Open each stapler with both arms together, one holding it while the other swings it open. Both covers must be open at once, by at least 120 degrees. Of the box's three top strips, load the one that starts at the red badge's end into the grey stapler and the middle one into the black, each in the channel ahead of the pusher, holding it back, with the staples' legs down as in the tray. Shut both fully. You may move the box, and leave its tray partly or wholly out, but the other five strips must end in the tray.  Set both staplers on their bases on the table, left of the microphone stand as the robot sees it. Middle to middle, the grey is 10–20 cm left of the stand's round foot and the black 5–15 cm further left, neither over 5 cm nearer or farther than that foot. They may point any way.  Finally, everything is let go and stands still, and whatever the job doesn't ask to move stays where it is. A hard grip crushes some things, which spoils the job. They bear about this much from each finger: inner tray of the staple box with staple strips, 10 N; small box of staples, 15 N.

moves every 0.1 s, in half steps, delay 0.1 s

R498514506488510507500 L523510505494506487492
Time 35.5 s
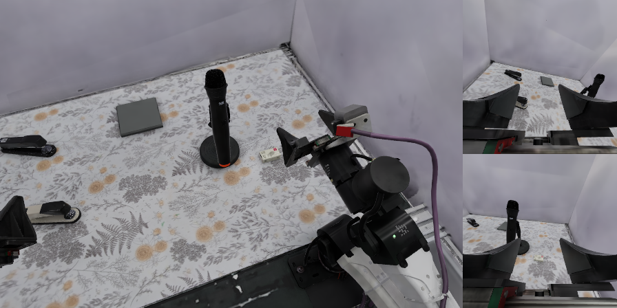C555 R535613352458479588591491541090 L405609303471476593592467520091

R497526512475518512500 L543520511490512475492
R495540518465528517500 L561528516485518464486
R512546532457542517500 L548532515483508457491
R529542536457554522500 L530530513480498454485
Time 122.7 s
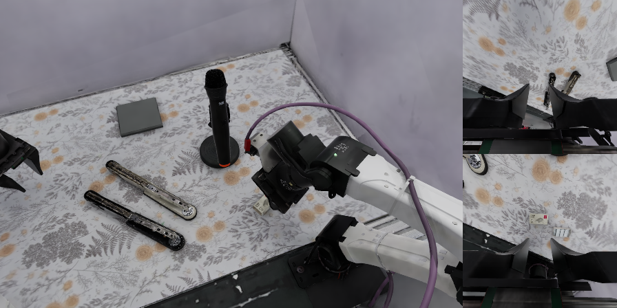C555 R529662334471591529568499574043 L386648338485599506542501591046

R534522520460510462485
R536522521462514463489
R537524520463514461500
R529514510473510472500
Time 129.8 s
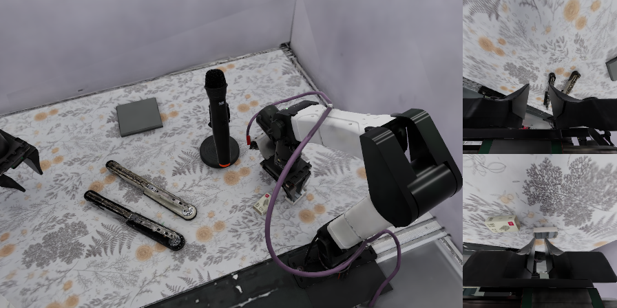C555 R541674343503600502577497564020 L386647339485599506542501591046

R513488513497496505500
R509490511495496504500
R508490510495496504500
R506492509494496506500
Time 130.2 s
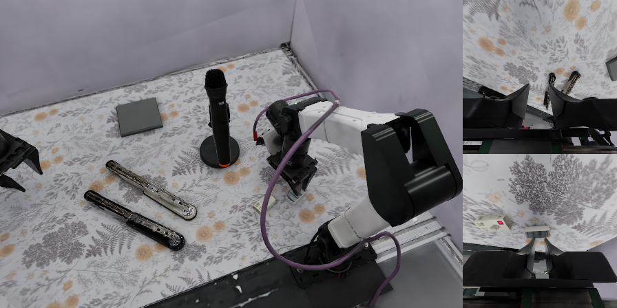C555 R544674345502600501577497564019 L386647339485599506542501591046

R503492507494496506500
R499492504495498504500
R493490503497498505500
R491490499
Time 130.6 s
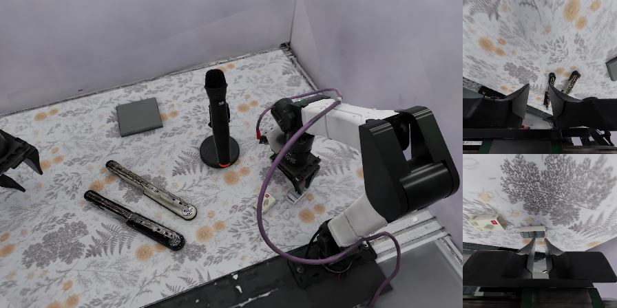C555 R546675346502600500576498565020 L386647339485599506542501591046

R491490499
R493490500
R493488500
R493490500
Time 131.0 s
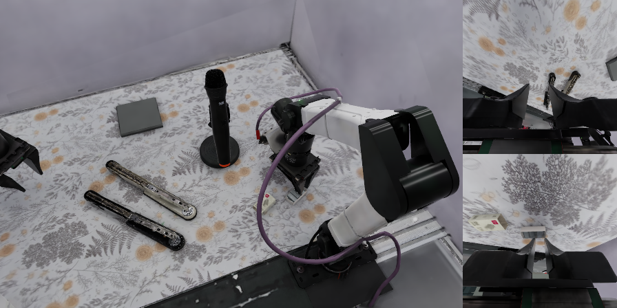C555 R546674346501600500576499565020 L386647339485599506542501591046

R494492498
R499496494
R501498496
R499500497
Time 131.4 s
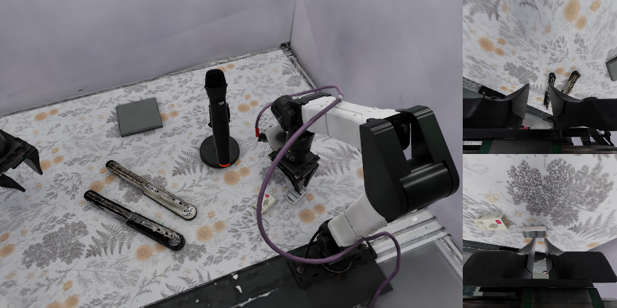C555 R545673347499600500576501565019 L386647339485599506542501591046

hold
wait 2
R501504503501498498494
R501508503501500498494
R502512501
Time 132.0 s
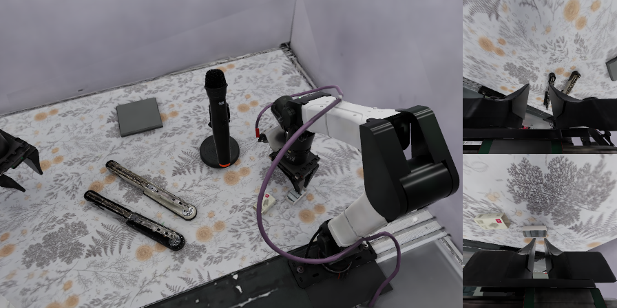C555 R545673346499600499576501565014 L386647339485599506542501591046

R503516499
R503516499
R503516499
R505514496
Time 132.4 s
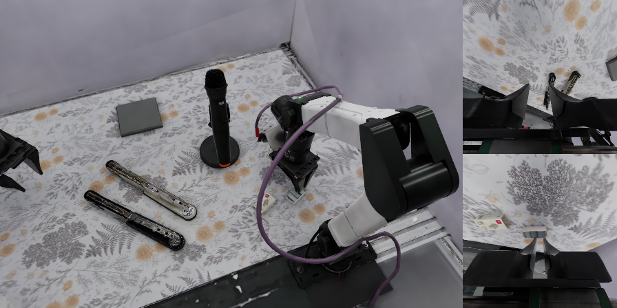C555 R544674347499600500576501565014 L386647339485599506542501591046

R505514496
R504514493
R504514493
R504512493
R504510493
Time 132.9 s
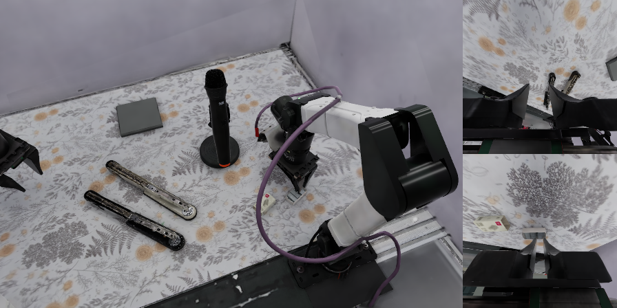C555 R545675347499600500576501565014 L386647339485599506542501591046

R503506495
R501502498
hold
hold
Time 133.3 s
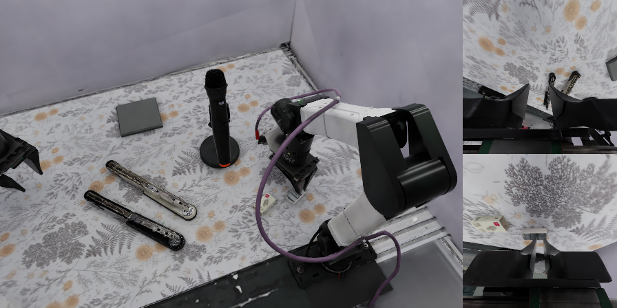C555 R545675346499600499576501565014 L386647339485599506542501591046

hold
R502502501
R503504502
R503504502
R503504499
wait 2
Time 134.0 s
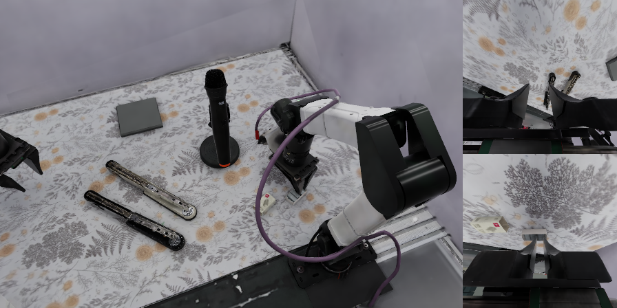C555 R545676346499600499576501565014 L386647339485599506542501591046

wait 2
R503498502
R503494502
R503494502
R503494502
R503494502
R503494502
R503494502
R503494502
R501494503
R499494504
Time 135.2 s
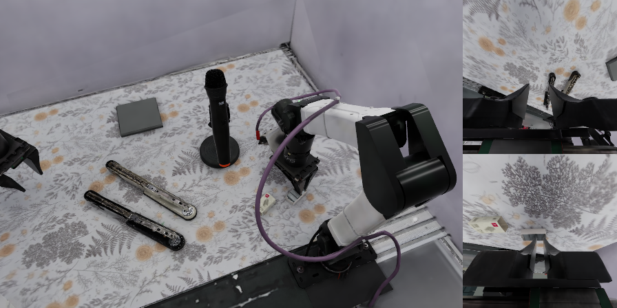C555 R545676346500600499576501565014 L386647339485599506542501591046

R499494504
R498494506
R497494508
R496496507
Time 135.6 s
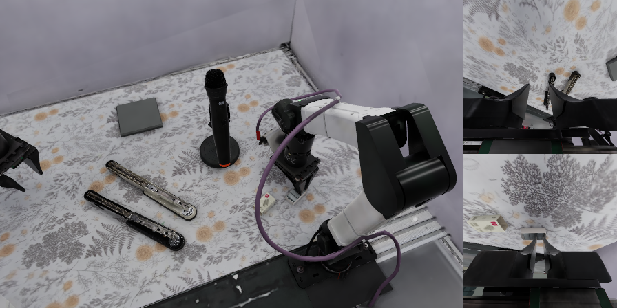C555 R545676346500600498576501565014 L386647339485599506542501591046

R498498503
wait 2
R497502498
R495506497
R495506497
R496506495
R497506493
R497506493
R497506493
R497506493
R497506493
R499506494
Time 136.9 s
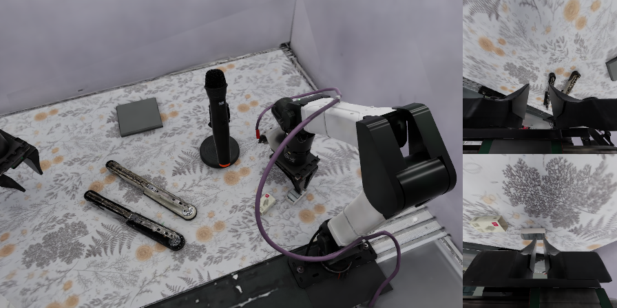C555 R545675347500600499576501565014 L386647339485599506542501591046

R499504494
R501504496
hold
hold
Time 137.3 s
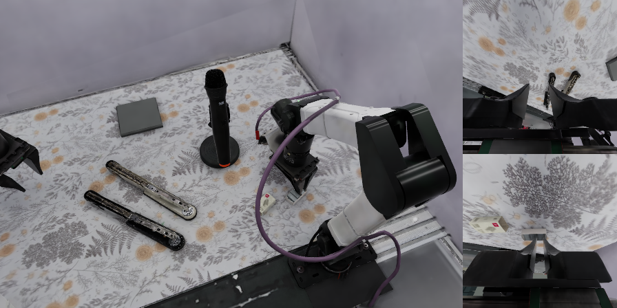C555 R545676346500600499576501565014 L386647339485599506542501591046

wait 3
R500502500
R502504501
R502508501
R503510502
